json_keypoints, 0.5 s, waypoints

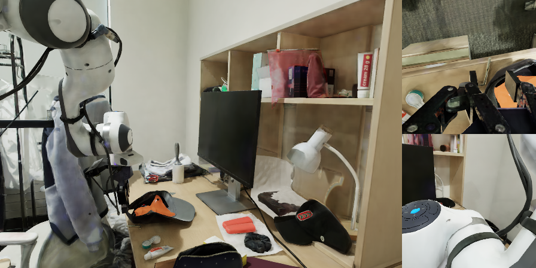R 465 345 82, 8 -2 -100, 37 93 1, 40. Camera 234 -495 472, 54 83 -14, 84 -55 2
{"arm": {"points": [456.2, 347.5, 201.2, 454.2, 317.0, 81.4, 476.2, 372.4, 81.8]}}

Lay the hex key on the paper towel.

{"arm": {"points": [441.1, 372.2, 191.5, 434.0, 342.0, 71.8, 460.3, 396.0, 71.6]}}
